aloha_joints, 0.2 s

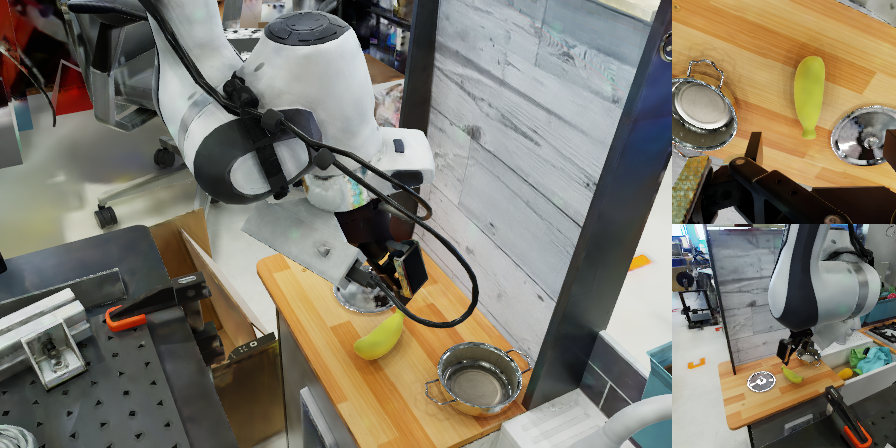R joints 17 42 -1 -129 15 186 -24, 546 124 113, 24 3 -97, -41 91 -7, 85. Camera 282 -373 640, 31 73 -61, 92 -40 0
[0.295, 0.739, -0.019, -2.247, 0.260, 3.238, -0.411, 1.00]

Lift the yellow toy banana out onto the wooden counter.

done
